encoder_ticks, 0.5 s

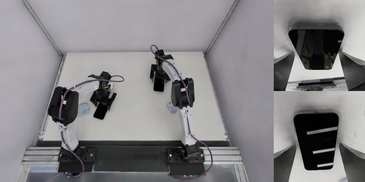R joints 13 143 126 -59 6 21, 495 -193 19, 25 -4 -97, -15 -99 1, 90. L joints -22 116 77 -52 1 -3, 301 190 13, -3 1 -100, -31 -95 0, 90. Camera -83 -47 927, 48 1 -88, 0 -100 -2
2198,3678,3479,1375,2111,2284,90,1800,3366,2928,1459,2056,2011,90

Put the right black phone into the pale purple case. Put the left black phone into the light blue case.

2198,3678,3479,1375,2111,2283,86,1800,3358,2927,1463,2056,2011,87
